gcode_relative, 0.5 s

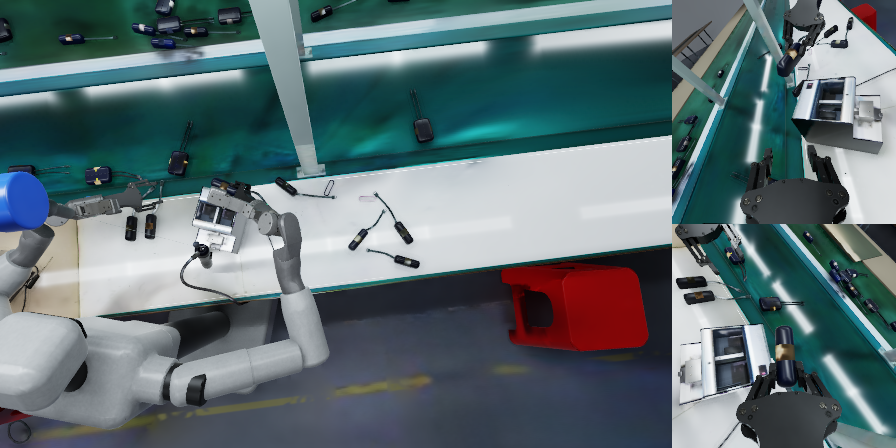R 495 -174 250, 39 69 -60, 92 -25 31, 27. L 454 56 230, 46 -78 -43, -88 -32 -36, 49. Camera 278 -523 1412, 14 2 -99, 16 -99 0

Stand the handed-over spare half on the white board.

T1 G91 G1 X-4.0 Y73.3 Z-9.4 A-4.1 B-5.6 C17.2 S0.0
T2 G91 G1 X13.5 Y-34.5 Z28.9 A3.5 B-2.3 C-12.7 S50.4
